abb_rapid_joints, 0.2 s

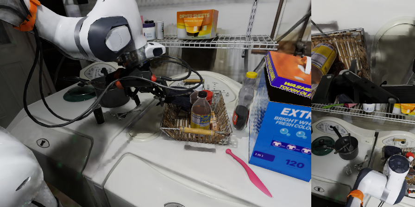R joints -5 -33 -9 -156 -9 137 -17, 398 -97 165, 21 -7 -98, -19 98 -11, 85. Camera -18 -371 463, 74 45 -51, 49 -87 -6
MoveAbsJ [-4.8,-33.2,-8.8,-156.5,-8.7,137.2,-17.3], vmax, fine, tool0;
g_MoveTo 84.8;

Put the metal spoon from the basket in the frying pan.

MoveAbsJ [-4.8,-30.7,-8.4,-154.5,-7.8,137.1,-14.8], vmax, fine, tool0;
g_MoveTo 59.6;
